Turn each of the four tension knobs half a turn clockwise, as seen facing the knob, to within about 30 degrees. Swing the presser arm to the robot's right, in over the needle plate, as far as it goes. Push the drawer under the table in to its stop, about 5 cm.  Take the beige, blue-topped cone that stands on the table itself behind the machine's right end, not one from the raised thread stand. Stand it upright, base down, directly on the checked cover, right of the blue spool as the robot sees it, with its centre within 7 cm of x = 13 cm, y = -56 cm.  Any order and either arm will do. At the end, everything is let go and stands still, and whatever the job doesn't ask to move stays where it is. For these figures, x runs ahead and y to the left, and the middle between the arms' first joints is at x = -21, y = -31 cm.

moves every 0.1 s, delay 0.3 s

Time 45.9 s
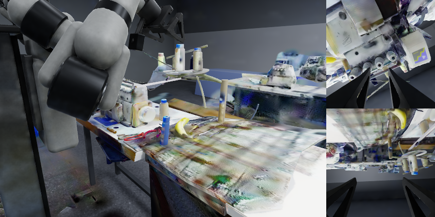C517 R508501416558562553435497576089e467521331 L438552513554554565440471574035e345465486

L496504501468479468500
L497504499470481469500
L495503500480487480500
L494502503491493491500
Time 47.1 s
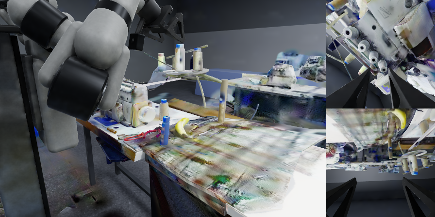C517 R508501416558562553435497576089e467521331 L434553517568549554431568525035e344468488

L496503506497497497500
L498501506497497496500
L497502505497497497500
L500503504497498497500
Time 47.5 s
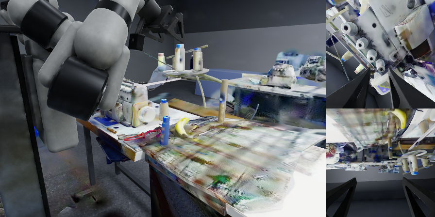C517 R508501416558562553435497576089e467521331 L434553519569548555434572520035e345468489

L501503504497497496500
L502503503497497496500
L503503502496498496500
L503503504497497496500
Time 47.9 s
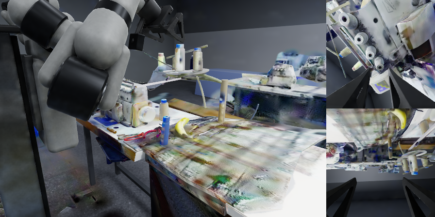C517 R508501416558562553435497576089e467521331 L433553522569546556437576515035e346469490

L502503502498498497500
L502503499
hold
hold
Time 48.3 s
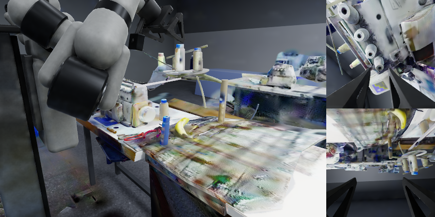C517 R508501416558562553435497576089e467521331 L434554522570544557441580510035e347470492

hold
hold
L502502501
L503502502
L503502502
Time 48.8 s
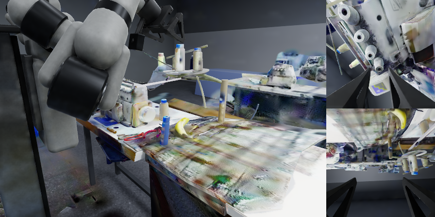C517 R508501416558562553435497576089e467521331 L434554523570544557441580510035e347471493

L503502502
L502501502
L503501502499500500495
L503502503499500500495
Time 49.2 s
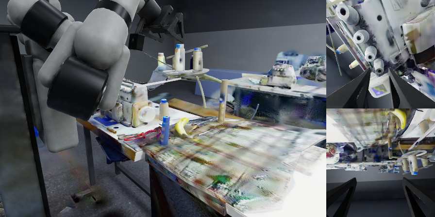C517 R508501416558562553435497576089e467521331 L436555524570544556441580510035e348471493

L503503503
L502504501
L501502501500500501495
L500501500500500501495
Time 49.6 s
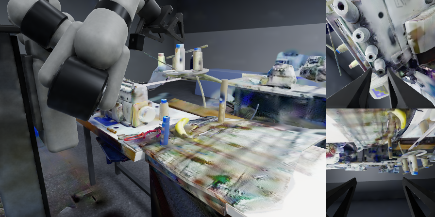C517 R508501416558562553435497576089e467521331 L437555525570544557442581510030e349472494

L501500500500500500490
L501500500500500500490
L500501500500500500490
L500500500500500500491
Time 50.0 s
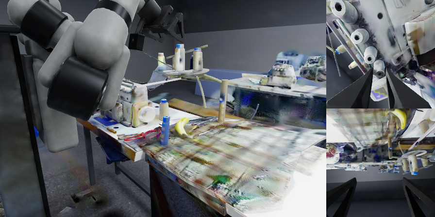C517 R508501416558562553435497576089e467521331 L437555525570544557442581510021e349472495

L500501500500500501495
L500500500500500500495
L500500500504503505495
L500500500508505510505
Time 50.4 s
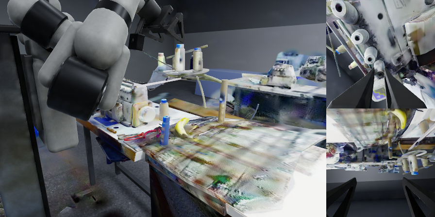C517 R508501416558562553435497576089e467521331 L437555525570544556442581510019e349472495

L499501501513507516500
L499502500515509519500
L499502500517510521500
L499502501517510522500
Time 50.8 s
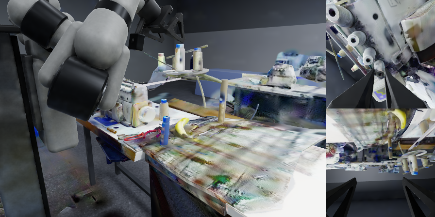C517 R508501416558562553435497576089e467521331 L437555525568546557433571523019e349471494

L499501501517510522500
L499501501518510522500
L499501502518510522500
L499501502518511522500
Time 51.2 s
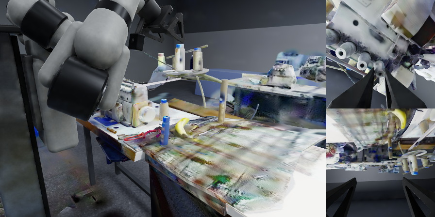C517 R508501416558562553435497576089e467521331 L437555525562551560422540547019e348469491

L499500501518511522500
L499501501518511522500
L499500501519511522500e497501500
L499500501519511522500e498502501
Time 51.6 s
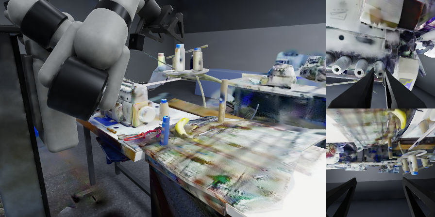C517 R508501416558562553435497576089e467521331 L437555525556553564424501565019e348467490

L498500502518509520500
L498502500517510521500
L499500502518511522500
L499500501519511522500
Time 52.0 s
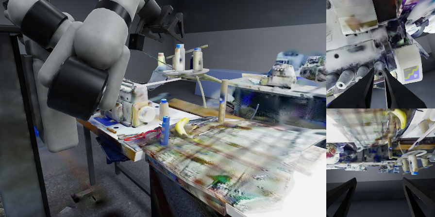C517 R508501416558562553435497576089e467521331 L437555525550551570441461571019e348466490

L500498502519511521500
L500498502519511522500
L499500501518511522500
L499499501519511521500
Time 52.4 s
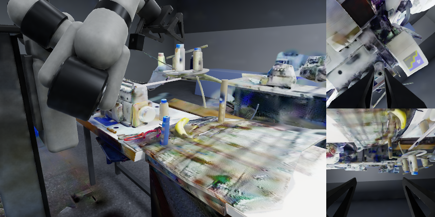C517 R508501416558562553435497576089e467521331 L437555525546546575468429563019e353466493

L499500500518511522500
L499500500518511522500
L500500500519511522500
L500500500519511522500e535497509
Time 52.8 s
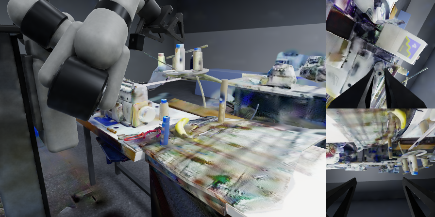C517 R508501416558562553435497576089e467521331 L437555526545540580502410544019e361466497

L501499501518511521500e536498507
L501499501518512522500
L501499500516511520500
L501499500515509517500
